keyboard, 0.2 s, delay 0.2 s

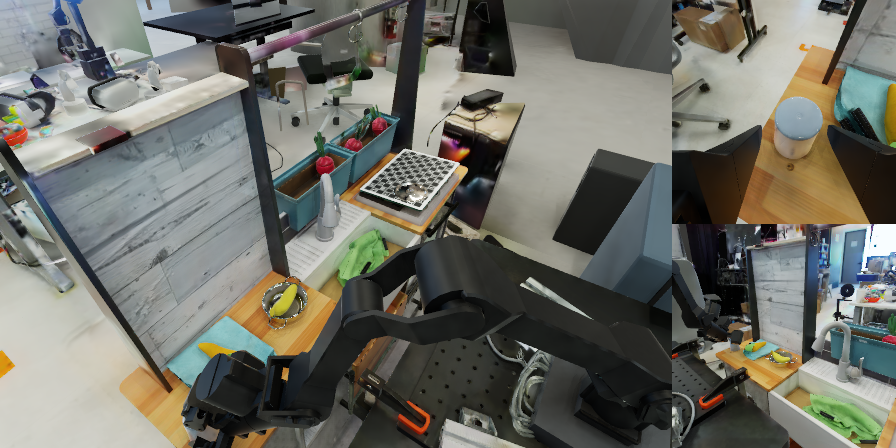R -211 623 234, -73 67 12, 16 0 99, 60. Camera 676, 0 65 76, 100 0 0

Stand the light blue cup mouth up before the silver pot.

> a1 f1 x14
